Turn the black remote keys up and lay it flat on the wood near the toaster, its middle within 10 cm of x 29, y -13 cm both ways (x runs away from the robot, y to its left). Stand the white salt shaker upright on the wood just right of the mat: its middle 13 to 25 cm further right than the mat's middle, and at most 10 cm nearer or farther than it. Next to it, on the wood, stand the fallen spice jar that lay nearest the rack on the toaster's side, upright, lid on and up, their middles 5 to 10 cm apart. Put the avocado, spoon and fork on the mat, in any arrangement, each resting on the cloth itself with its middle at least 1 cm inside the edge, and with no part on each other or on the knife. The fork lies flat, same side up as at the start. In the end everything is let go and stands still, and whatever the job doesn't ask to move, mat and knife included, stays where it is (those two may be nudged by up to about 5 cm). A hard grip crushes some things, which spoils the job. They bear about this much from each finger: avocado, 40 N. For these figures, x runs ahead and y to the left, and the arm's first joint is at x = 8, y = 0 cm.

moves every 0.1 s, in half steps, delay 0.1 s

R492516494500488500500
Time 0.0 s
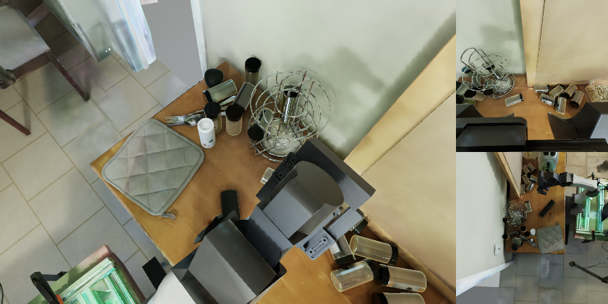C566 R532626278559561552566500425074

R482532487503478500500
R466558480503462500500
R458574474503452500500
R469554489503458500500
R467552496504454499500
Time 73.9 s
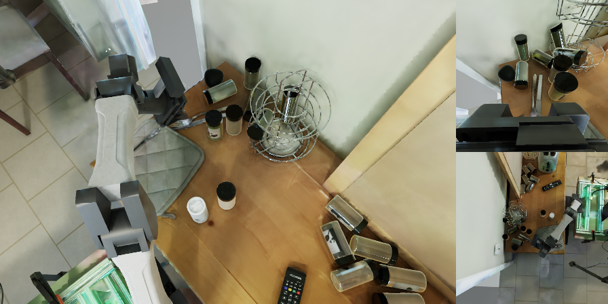C566 R469674355570559541545509411023

R533502499500512494500
R528500497500510494500
R524498496500508494500
R523496497501508496500
R523496497501508496500
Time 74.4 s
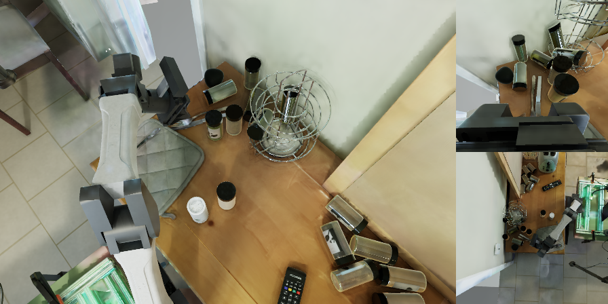C566 R470675355571559539543508410023

R523496497501508496500
R520498497501508496500
R514498497501506496500
R507500499
hold
hold
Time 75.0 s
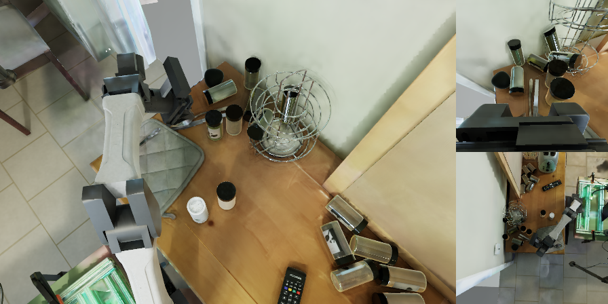C566 R473674355574557537539508408023

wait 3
R516508510
R535516521499502501500
R544528527
R545536531
R527538521
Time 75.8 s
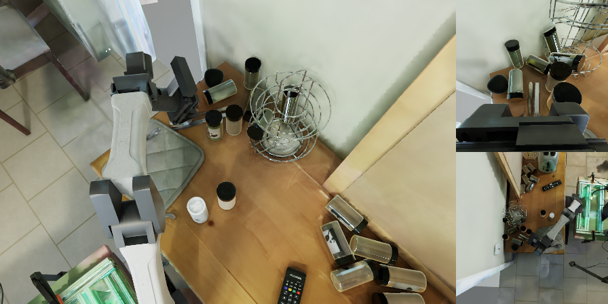C566 R478677357575556534537507407023

R507538518503496503500
R494538514503494503500
R491542508501494504500
R490528507501494504494
R486524506501494507494
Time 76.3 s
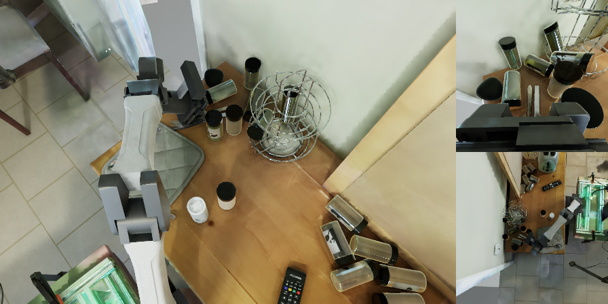C566 R482682359577554534536507407022

R484524504499494510500
R483524503499494510505
R483526497496494510500
R483524497496494510500
R486524497496494510500
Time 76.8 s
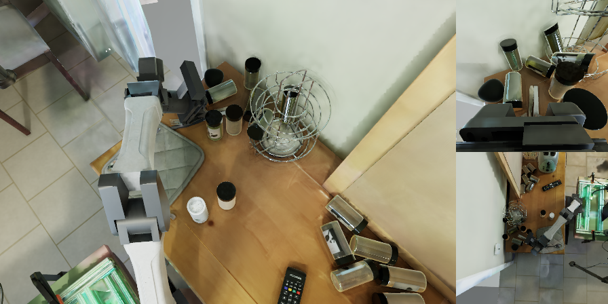C566 R482682360578553535536509407018

R486524497496494510495
R484524496496494510495
R484524499496494510500
R482524499496494510500
R484524496494494511500
